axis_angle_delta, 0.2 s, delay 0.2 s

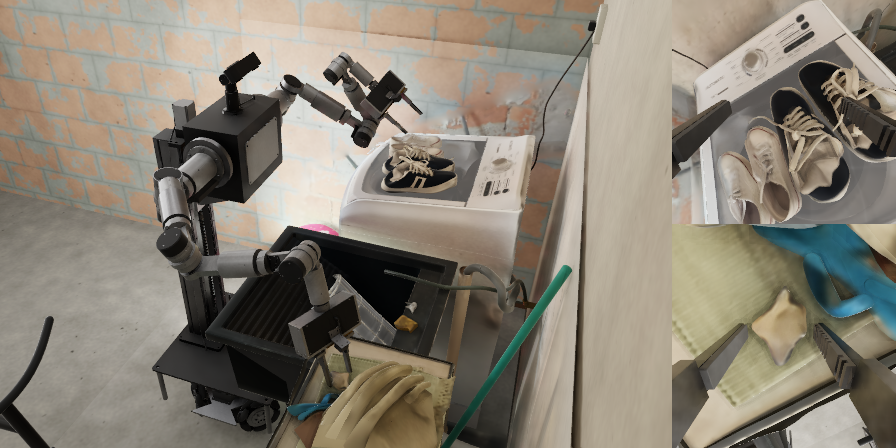R 563 -612 184, 28 -14 -95, -45 -89 0, 54. L 473 378 367, 79 1 -62, -28 -88 -37, 92. Camera 870 -1474 1223, -28 78 -56, 94 34 0

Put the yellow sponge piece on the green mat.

right position: 0.1 0.9 1.9; rotation: 0.41 -0.26 -0.88 0.1; gripper: 8.3
left rotation: 0.07 -0.84 -0.54 0.1
